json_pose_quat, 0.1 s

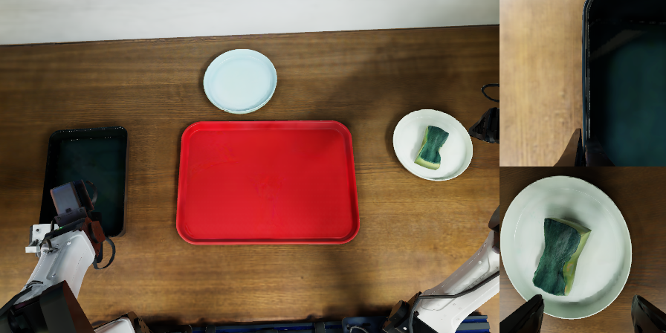R 383 -479 121, 31 23 -92, -15 -95 -29, 55. L 217 387 35, 17 41 -90, 98 3 20, 3. Camera 21 21 916, 37 0 -93, -4 -100 -2
{"right": {"position": [0.383, -0.479, 0.121], "rotation": [0.132, -0.976, 0.098, -0.145], "gripper": 0.055}, "left": {"position": [0.217, 0.387, 0.035], "rotation": [0.079, -0.663, -0.712, -0.214], "gripper": 0.003}}

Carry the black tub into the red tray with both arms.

{"right": {"position": [0.383, -0.476, 0.122], "rotation": [0.132, -0.975, 0.096, -0.148], "gripper": 0.056}, "left": {"gripper": 0.000}}
